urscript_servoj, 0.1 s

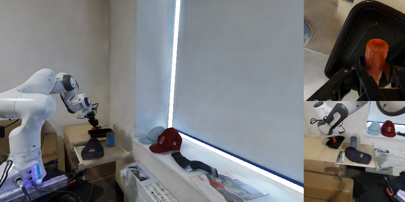R joints 35 61 -11 -67 -15 135 52, 732 315 82, 28 -23 -93, 26 95 -15, 29. Camera -386 -816 546, 89 44 -13, 45 -89 3
servoj([0.6134, 1.0685, -0.1905, -1.1682, -0.2569, 2.3481, 0.9128])
rq_move(168)

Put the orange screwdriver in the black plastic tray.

servoj([0.6183, 1.0707, -0.1965, -1.2071, -0.2743, 2.3746, 0.9020])
rq_move(254)
